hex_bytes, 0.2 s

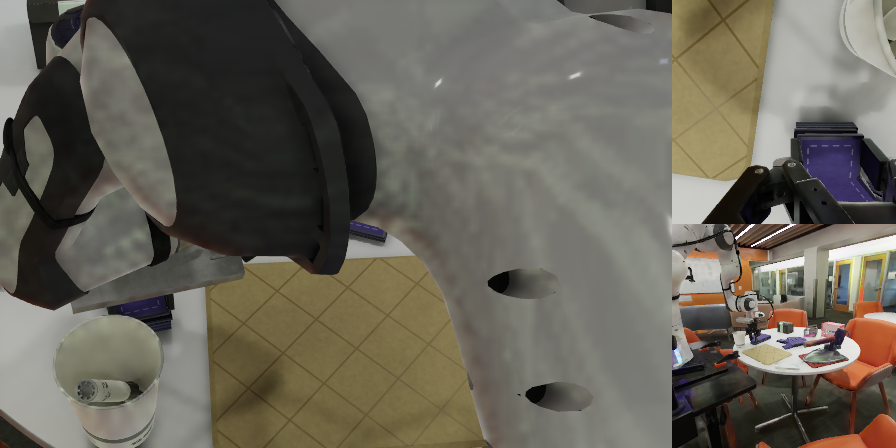R -119 835 539, 1 100 0, -96 1 -29, 49. Camera 871, 6 79 61, 100 -8 0

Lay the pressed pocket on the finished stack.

7FE8047FB800800800E53
